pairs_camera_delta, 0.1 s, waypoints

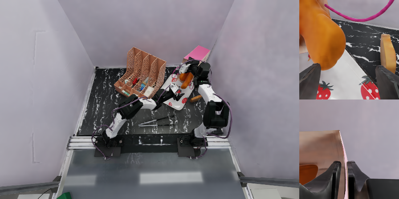R 282 -290 891, -45 -77 45, 18 -57 -80, 5. L 243 -69 961, 88 -45 12, 46 80 -37, 61. Camera 951, -1 -51 -86

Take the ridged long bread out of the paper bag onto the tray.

R: rotation rx=-0.2 ry=+0.0 rz=-0.4 grip=-5 | L: position x=+3 y=-8 z=+10 rotation rx=-1.2 ry=-1.7 rz=+1.2 grip=+1
